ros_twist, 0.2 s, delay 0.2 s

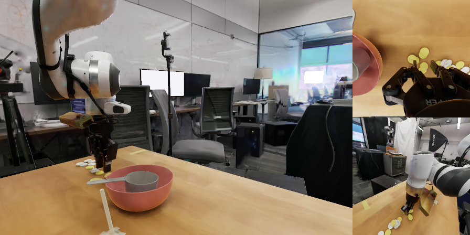R 532 255 44, -2 2 -100, -9 100 2, 40. Camera 260 -366 285, 69 71 -14, 72 -69 -2

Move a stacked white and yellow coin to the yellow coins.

twist: {linear: {x: -0.005, y: 0.145, z: -0.006}, angular: {x: 0.01, y: 0.08, z: -0.14}}
gripper: {position: 0.039}
